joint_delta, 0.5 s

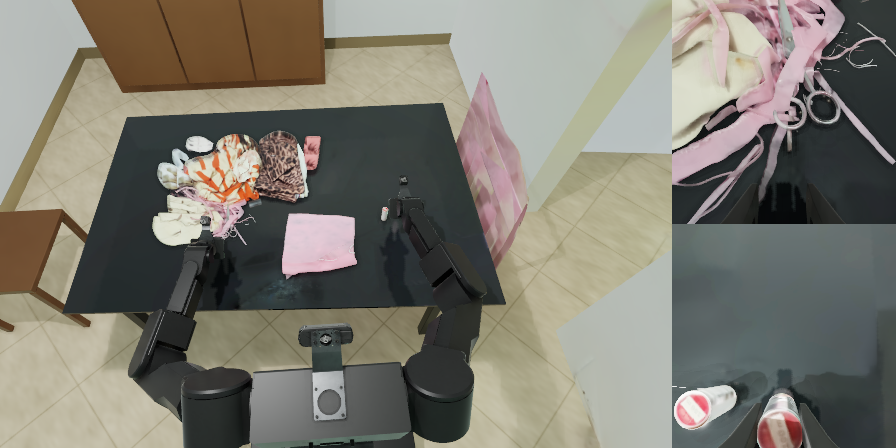R joints -54 25 51 -49 -54 -15 49, 673 -281 75, 58 1 -81, 0 -100 -1, 18. L joints 31 -37 -29 74 44 7 -46, 580 353 68, 70 -5 -71, -7 -100 -1, 24. Camera -121 -8 1211, 55 -3 -84, -7 -100 0

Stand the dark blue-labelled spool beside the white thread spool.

R500481504559502521471494 L494502503500500500500499
